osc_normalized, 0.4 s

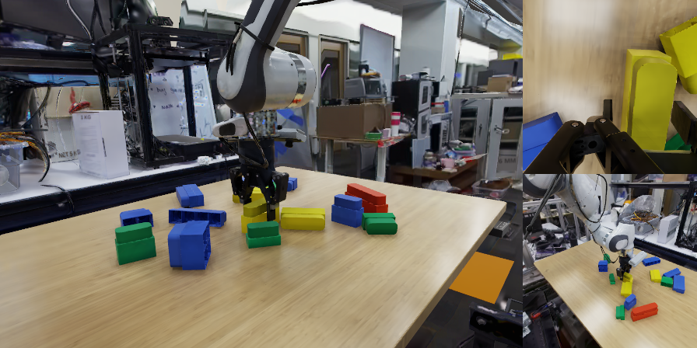R 637 91 33, -2 -1 -100, -96 -28 2, 59. Camera 82 481 275, 79 -57 -22, -59 -81 -2

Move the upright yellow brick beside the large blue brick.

[-0.002, -0.001, -0.003, 0.000, -0.002, 0.004, 0.58]
